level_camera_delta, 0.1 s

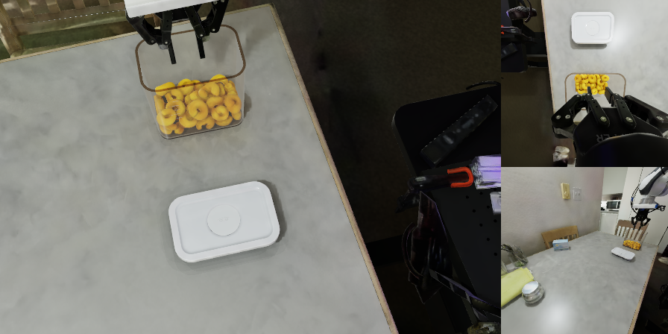R -93 642 506, 6 98 -18, -97 2 -22, 38. Camera 819, 0 90 44, 100 0 0

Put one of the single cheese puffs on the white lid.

R499488506496498499499
